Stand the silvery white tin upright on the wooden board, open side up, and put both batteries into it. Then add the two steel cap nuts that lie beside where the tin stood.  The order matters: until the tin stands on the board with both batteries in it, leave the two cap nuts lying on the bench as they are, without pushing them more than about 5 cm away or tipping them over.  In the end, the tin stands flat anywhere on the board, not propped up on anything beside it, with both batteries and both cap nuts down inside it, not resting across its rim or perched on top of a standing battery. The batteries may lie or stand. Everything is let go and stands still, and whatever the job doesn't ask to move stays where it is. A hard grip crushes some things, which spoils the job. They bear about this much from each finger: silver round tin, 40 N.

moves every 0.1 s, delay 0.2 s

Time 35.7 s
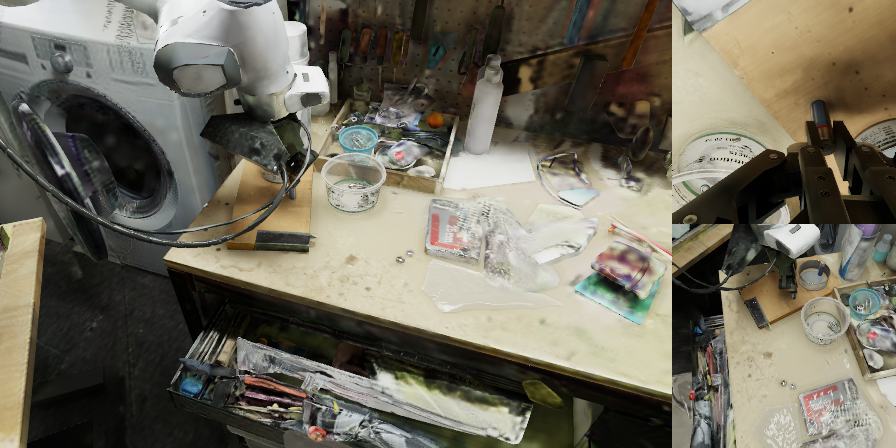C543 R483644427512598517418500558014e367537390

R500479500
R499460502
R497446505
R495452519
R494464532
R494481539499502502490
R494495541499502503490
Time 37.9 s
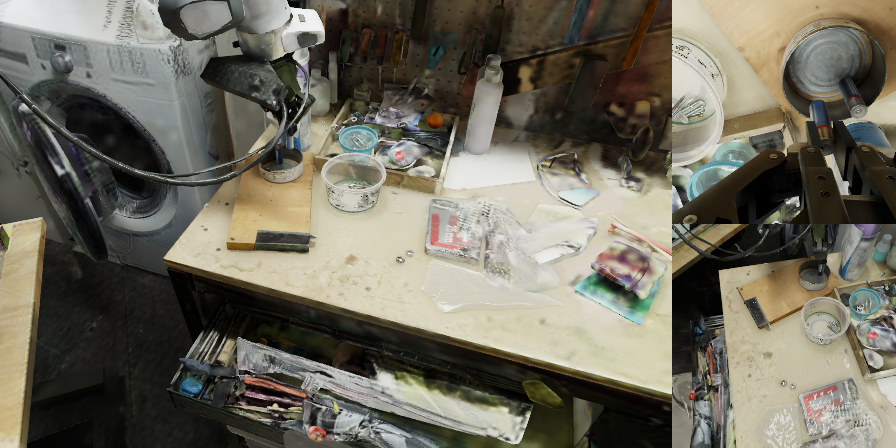C543 R481631448512598517417500556014e365537395

R505503504500503500490
R504503504
R504502503
R503501501
R502500499
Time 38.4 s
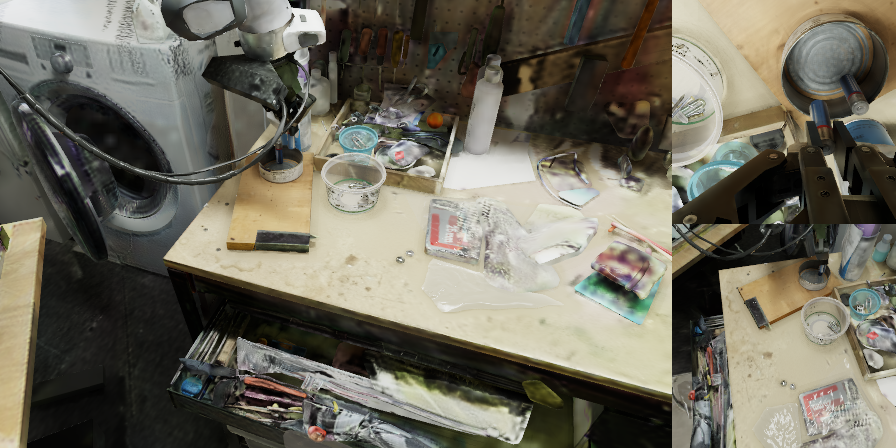C543 R482631449512598517418501557014e366538396

hold
R500499498
hold
hold
hold
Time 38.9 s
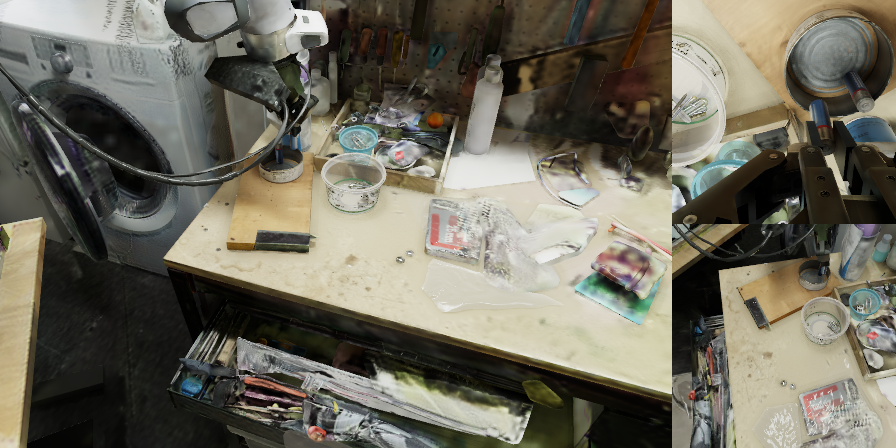C543 R483631449512598517419500558014e367538396

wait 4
R499509499
R499517499
R499523499
R499523500
R499521500
R499517500
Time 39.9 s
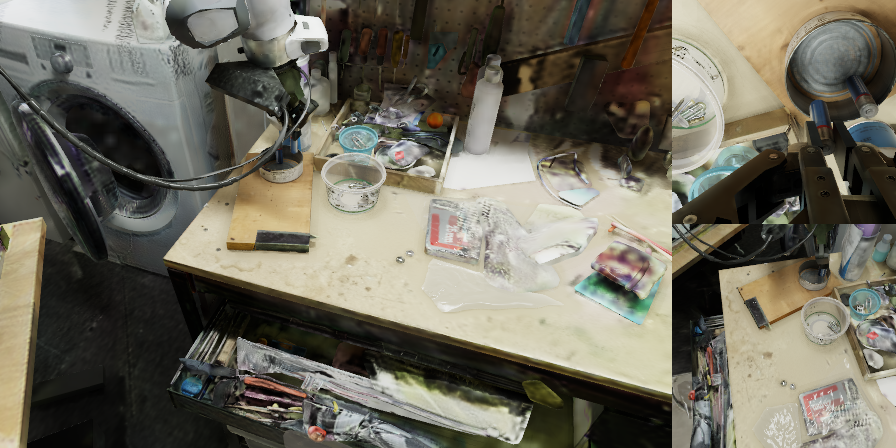C543 R483635449513598517419500558014e367539396

R498514500
R498513500
R498512500
R498513499
R498512499
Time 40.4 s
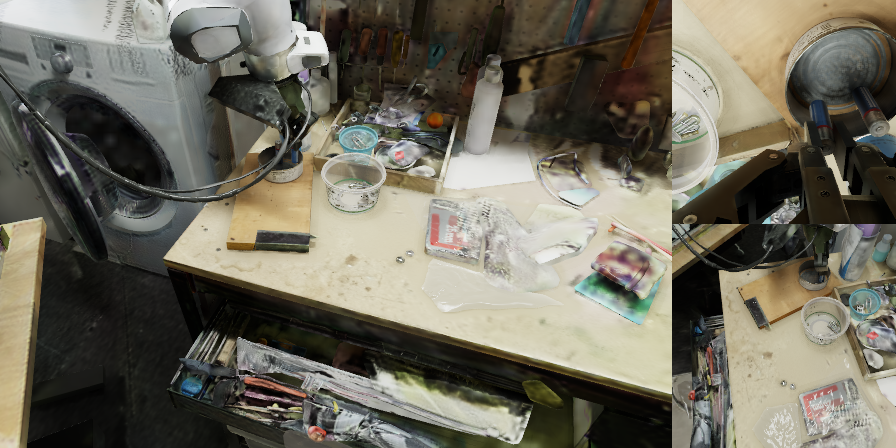C543 R483640449512598517419500559014e369540396

R498510499
R498507499
R499504500
R499503500
R499503500
